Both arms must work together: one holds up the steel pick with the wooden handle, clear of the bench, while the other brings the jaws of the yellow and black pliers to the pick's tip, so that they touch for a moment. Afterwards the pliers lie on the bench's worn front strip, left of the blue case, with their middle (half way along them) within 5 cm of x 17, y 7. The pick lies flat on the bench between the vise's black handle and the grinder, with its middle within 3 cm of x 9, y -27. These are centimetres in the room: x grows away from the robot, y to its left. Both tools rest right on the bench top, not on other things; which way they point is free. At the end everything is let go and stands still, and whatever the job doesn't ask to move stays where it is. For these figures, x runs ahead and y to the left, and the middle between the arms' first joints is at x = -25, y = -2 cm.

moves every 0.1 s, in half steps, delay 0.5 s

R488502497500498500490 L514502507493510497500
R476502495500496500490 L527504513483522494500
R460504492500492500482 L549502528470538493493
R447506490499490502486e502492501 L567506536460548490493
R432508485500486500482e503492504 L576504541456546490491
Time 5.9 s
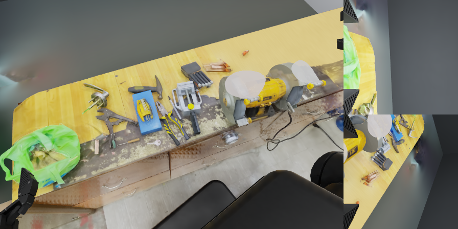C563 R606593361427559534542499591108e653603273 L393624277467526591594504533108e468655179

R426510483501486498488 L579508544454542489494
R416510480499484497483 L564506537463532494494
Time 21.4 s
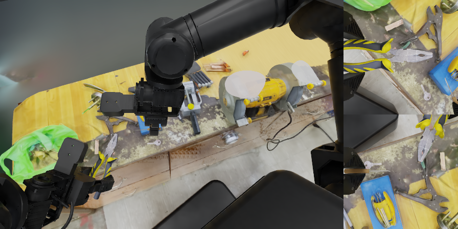C563 R490646312490599507502494600008e563546324 L446656278506596529592506461059e411584190

R608524516510576502493 L491522524483552512490
R583530513510572502493 L491524518481554513490
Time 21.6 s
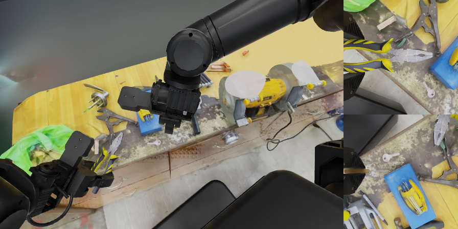C563 R503647314497599511524490596008e571543324 L445659282507596526586507450059e411585196

R561536511510568502493 L490526511480554515490
R542556513508550502493e509556522 L489534504487532509490
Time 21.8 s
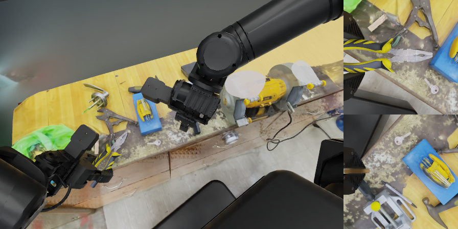C563 R517648316501599515549486586008e583543324 L446661286509597522578507438059e411584200

R531578510505532498493e491566529 L493542501496510505490
R522582506499516497493 L495534497
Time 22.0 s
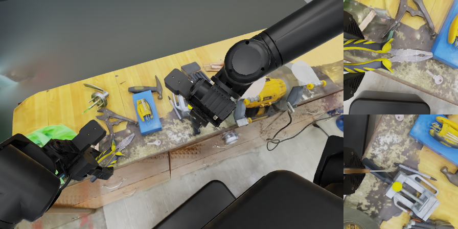C563 R528650318504598518572484568008e595545325 L446663289510598515564506424059e412580206

R517574506 L501522498
R515550510 L499508502
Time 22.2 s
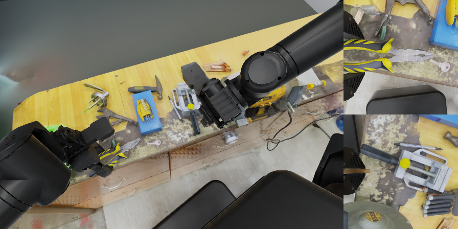C563 R535653320508597521588483545008e601548325 L446666290507600507546503411059e414577212

R514532504
R505514503e505520504
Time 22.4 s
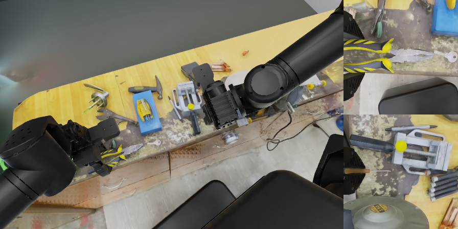C563 R538659323510597524594483530008e601553327 L445670291505600503538501408059e415576216

R505506503e505516503
R503504499
